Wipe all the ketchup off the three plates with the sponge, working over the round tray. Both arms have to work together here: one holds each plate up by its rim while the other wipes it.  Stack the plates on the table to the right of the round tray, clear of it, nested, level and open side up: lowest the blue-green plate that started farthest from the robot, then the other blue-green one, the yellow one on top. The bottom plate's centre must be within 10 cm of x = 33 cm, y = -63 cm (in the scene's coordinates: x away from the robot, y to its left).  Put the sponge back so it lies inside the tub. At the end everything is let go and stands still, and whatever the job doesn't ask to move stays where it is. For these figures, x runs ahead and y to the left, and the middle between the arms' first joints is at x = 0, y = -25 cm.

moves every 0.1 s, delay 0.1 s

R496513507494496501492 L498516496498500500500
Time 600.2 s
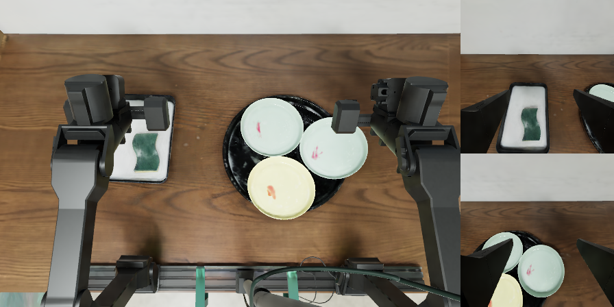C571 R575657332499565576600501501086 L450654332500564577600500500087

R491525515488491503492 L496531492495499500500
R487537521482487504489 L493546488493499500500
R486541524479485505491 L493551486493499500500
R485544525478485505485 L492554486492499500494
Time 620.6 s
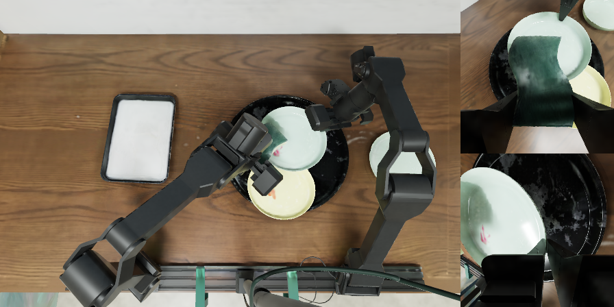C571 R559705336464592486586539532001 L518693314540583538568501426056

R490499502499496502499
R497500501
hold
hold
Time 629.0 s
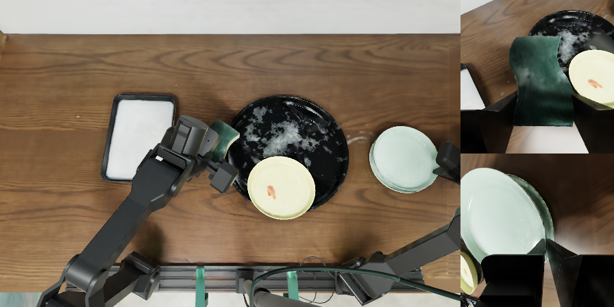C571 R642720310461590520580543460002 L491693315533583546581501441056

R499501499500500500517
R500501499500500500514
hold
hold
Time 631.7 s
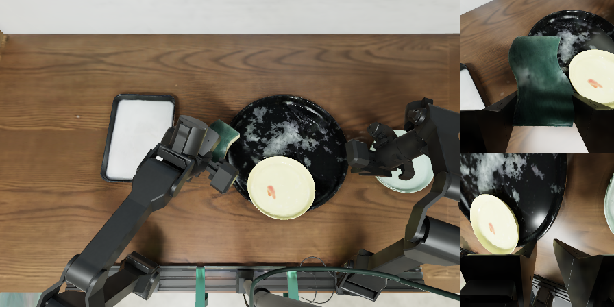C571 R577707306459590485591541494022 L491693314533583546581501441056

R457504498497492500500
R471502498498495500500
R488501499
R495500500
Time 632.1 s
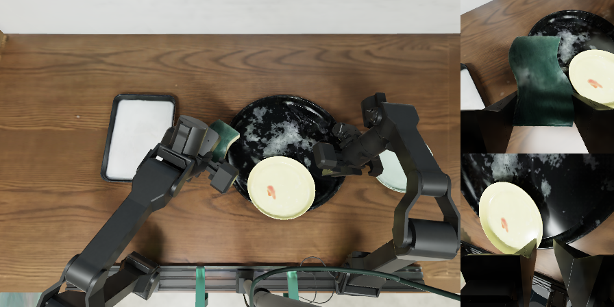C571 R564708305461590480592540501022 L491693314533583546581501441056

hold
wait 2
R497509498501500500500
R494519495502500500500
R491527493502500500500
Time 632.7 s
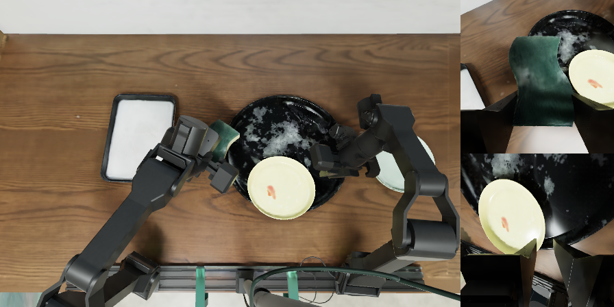C571 R563711304461590480592540501022 L491693314533583546581501441056

R489529493502500500500
R490526495
R491521496
R494513498
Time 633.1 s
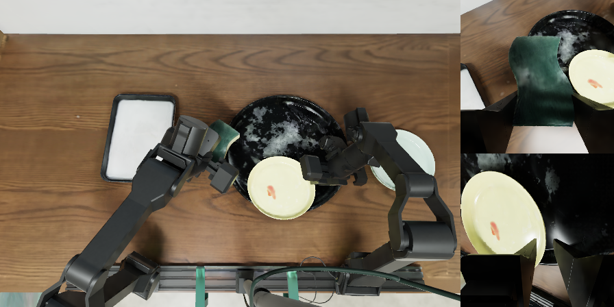C571 R559722302461590483592540502022 L491693314533583546581501441056

R497508498
R498503499500500500478
R499502499500500500477
R500501500500500500490
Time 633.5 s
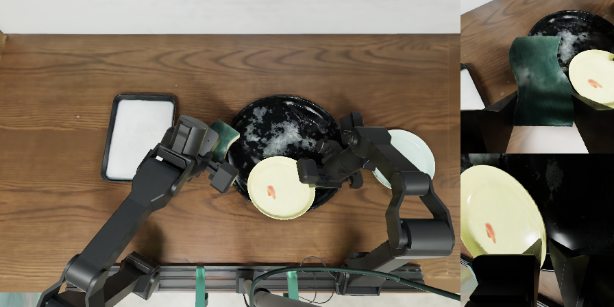C571 R558723301461590482592540502001 L491693314533583546581501441056

hold
hold
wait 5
R500491500
R500482501
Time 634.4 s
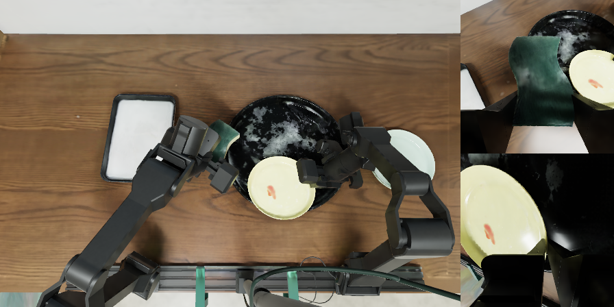C571 R558722302461590482592540502001 L491693314533583546581501441056

R500470508501499500499
R499464512
R499467525503495501499 L513500500500503500500
R499475535504491501499 L526499500500505500500
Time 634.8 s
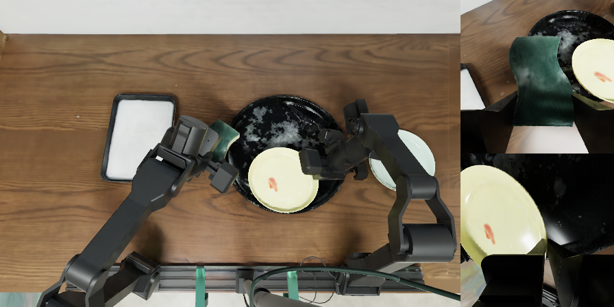C571 R558709309461590482591540506001 L494693314534583545579501439056

R499485544506488501499 L539499499500508500500
R499490549507487500499 L544499500500508500500
R499492549507486500499 L545500500500508500500
R499492548507487500499 L543499500500508500500
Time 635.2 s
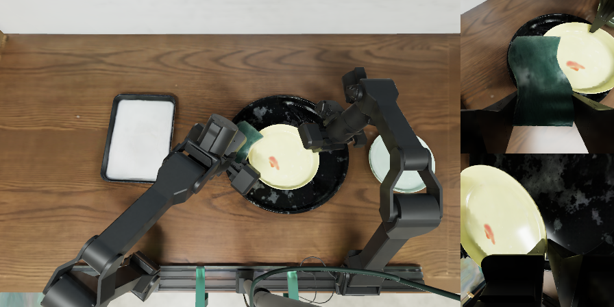C571 R557706328463592484588540526001 L511693314539583540571501430056

R499494535505490501499 L531499500500506500500
R499496524503493501499 L521499501500504500500
R500499511501497500499 L510501501
R500499504 L504500501
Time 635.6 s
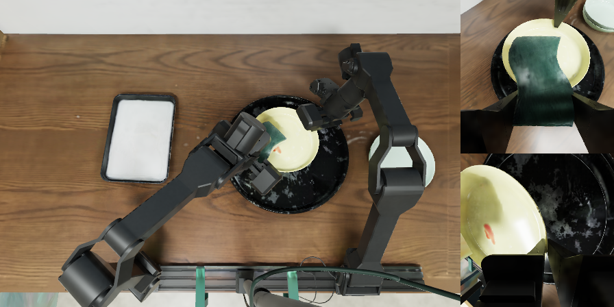C571 R557705337464592484585540535001 L518693315541583538567501426056

hold
hold
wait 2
L508502507
L518503515500500501500
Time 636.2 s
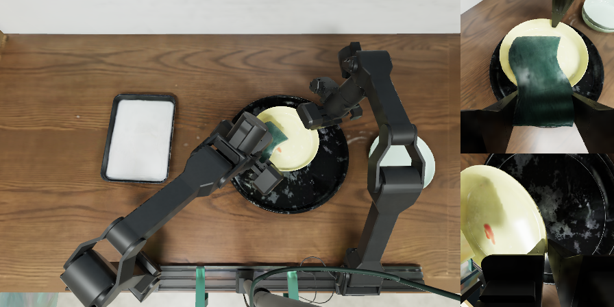C571 R557705337464592484585540534001 L519693315540583538568501426056

L524506521501500502500
L526507521
L521513517
L517516513501500499500
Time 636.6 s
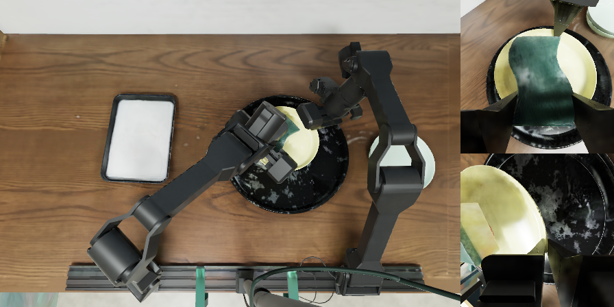C571 R557705337464592484585540534001 L529696323539584539567503426056

L511518509501500498500
L507517507501500497500
L502516504502500495500
L501514503502500494500
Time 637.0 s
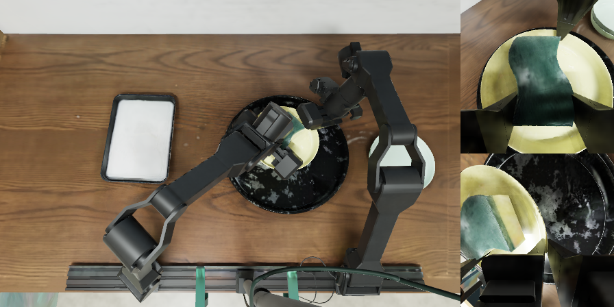C571 R557705337464592484585540534001 L531704326542581541568502426056

L500510501502500494500
L501506500502501495500
L505503494502500498500
L511501487501500501500
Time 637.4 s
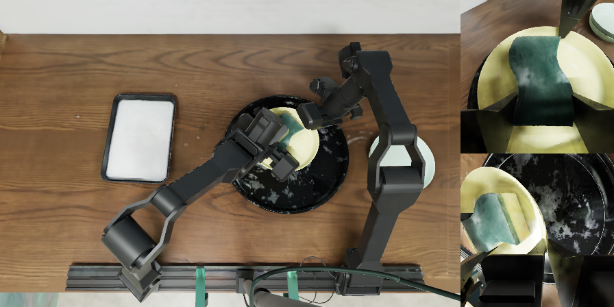C571 R557705337464592484585539535001 L533707325547577543568500426056

L512500485501500502500
L510500488
L505500494
L502500498
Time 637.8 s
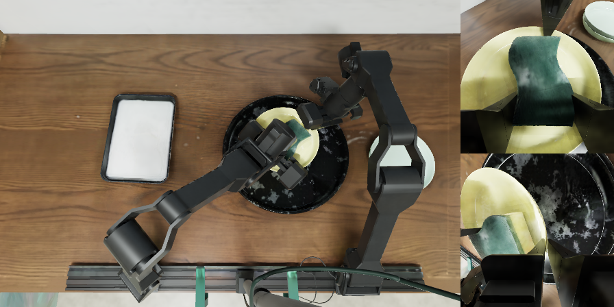C571 R557705337464592484585539535001 L536707321546577544567502426056

L495500506500500499500
L489501512499500497500
L487502513498500496500
L489501511498501497500
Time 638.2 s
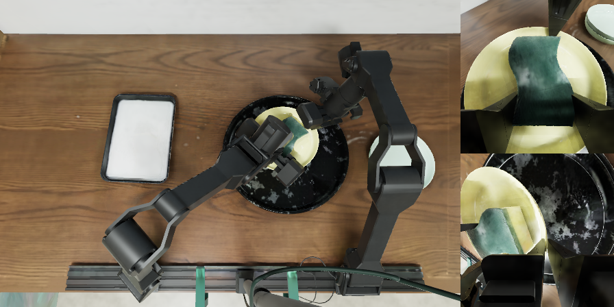C571 R557705337464592484585539535001 L533707326549576543568498427056

L495500506
L498500502
L506501493
L511501487501500501500
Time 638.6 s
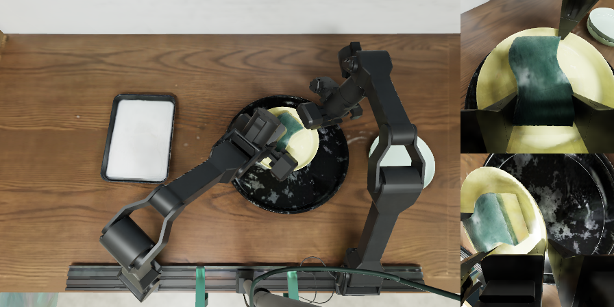C571 R557705337464592484585539535001 L532707326550576542567497426056

L511501486
L510500488
L505500493
L502500497
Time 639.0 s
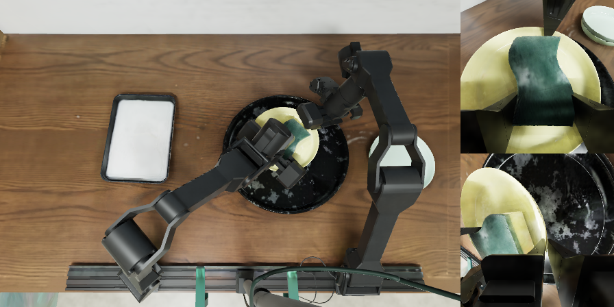C571 R557705337464592484585539535001 L537707321549576543567498426056

L495500506500500502500
L488501513500500503500
L488501514500500503500
L490501511
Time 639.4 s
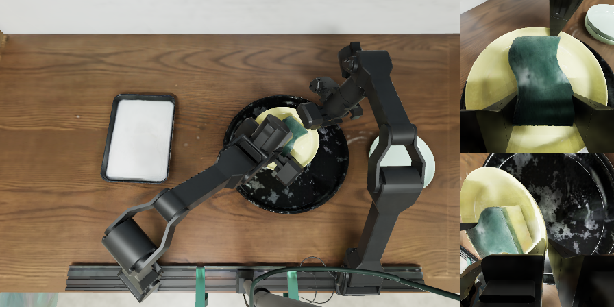C571 R557705337464592484585539535001 L533707325547577543568500426056

L495500505
L498500502
L499491499498500504500
L499482498496500508500
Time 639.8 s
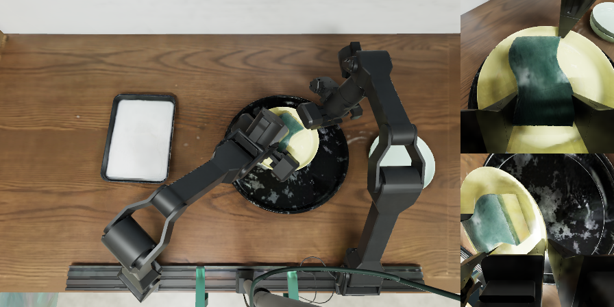C571 R557705337464592484585539535001 L532706327546578542568500426056

L493472492497500507500
L486470487498500505500
L475477480499500501500
L468485475
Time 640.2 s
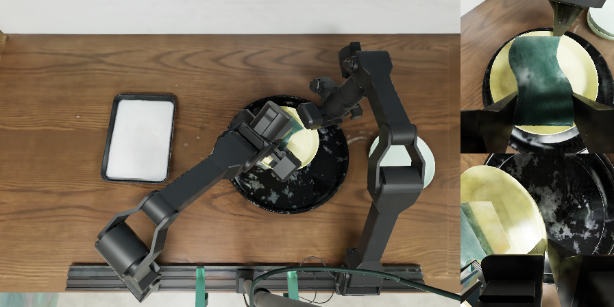C571 R557705337464592484585539535001 L527695321539583539567503426056

L472494477500500498500
L479496482
L489498491
L496500497
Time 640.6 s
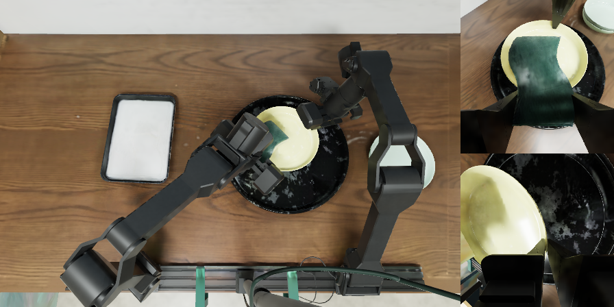C571 R557705337464592484585539535001 L518693314540582540568502427056

hold
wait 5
R517501495500505500498 L483501504500494499500
R534501489500511500498 L465502508500489499500
R552501484500517500498 L449504512500483500500
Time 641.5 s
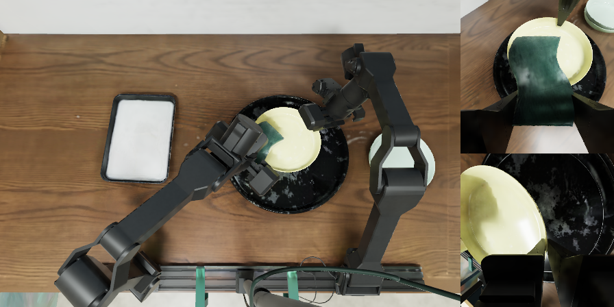C571 R566705334462592487588540526001 L509693316537582543574501433056

R557501483501519501498 L442504514500480500500
R560502481500520501498 L439504515500479500500
R561502481500520501498 L438504515500479500500
R561501481500519500498 L439503514500480500500
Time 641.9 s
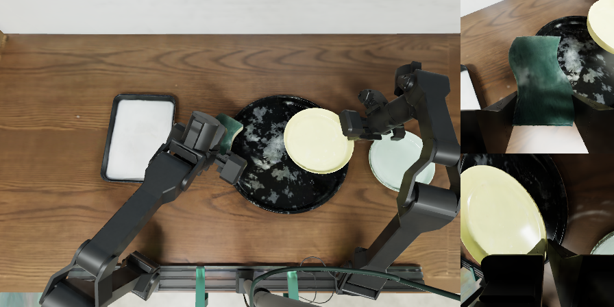C571 R587705327460592498591540503001 L488694321525582551589502454056

R561501481500519500498 L439504514500480500500
R561501481501520501498 L440506514500480500500
R561502481501520501498 L440508513500480500500
R558502482500519501498 L441514513500480500500
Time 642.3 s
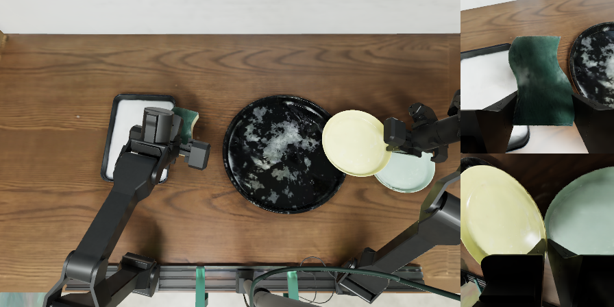C571 R612706320460591510589541479001 L464696326510582557598502481056

R556502483500518500498 L443521513500481500500
R541501488500513500498 L447525512500482500500
R527501492500509500498 L450526511500483500500
R512500496500504500498 L463519508500488500500
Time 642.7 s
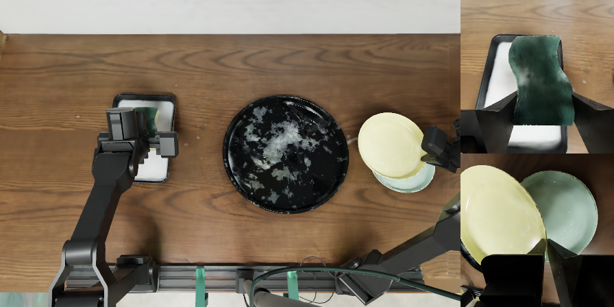C571 R629706315463591517583541463001 L442705330496582557600502506056

R503500499 L475513505500492500500
L489507502500496500500
L496502501
hold
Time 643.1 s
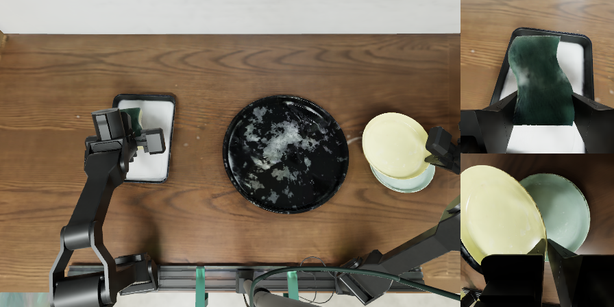C571 R630706314463591517583541461001 L436709332491582557599502513056

hold
hold
R508504497 L499511500499500501500
R517508494 L499521501
R524513492 L500529500
